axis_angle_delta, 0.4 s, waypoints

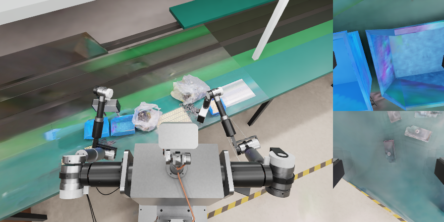R 497 -209 31, 0 1 -100, 92 -40 0, 69. L 473 408 132, 4 -1 -100, -2 -100 1, 82. Camera -172 22 1291, 50 2 -86, 1 -100 -1

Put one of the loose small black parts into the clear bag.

right position: 0.2 -0.2 -2.3; rotation: -0.01 -0.07 -1.00 2.2; gripper: 2.5
